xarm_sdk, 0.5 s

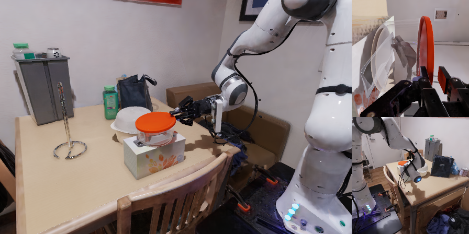R 484 158 212, 24 96 -12, 3 12 99, 22. Camera -62 634 545, 67 -61 -42, -64 -76 7
arm.set_servo_cartesian([484.2, 158.1, 212.4, 96.9, 0.2, 166.2])
arm.set_gripper_position(210)

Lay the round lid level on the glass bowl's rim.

arm.set_servo_cartesian([470.7, 113.6, 221.5, 98.0, 0.1, 166.0])
arm.set_gripper_position(294)
